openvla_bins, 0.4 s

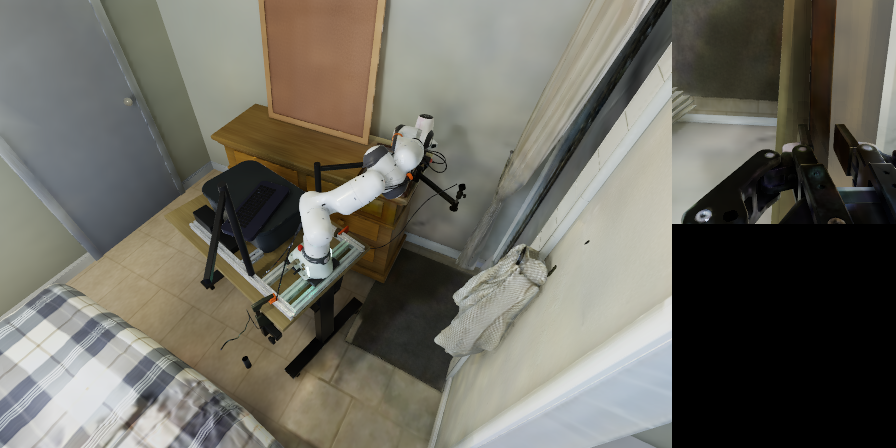R 432 -276 1781, 0 69 73, -91 -30 28, 24. Camera 1281, 0 -68 -73

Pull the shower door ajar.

128 127 128 127 128 128 107
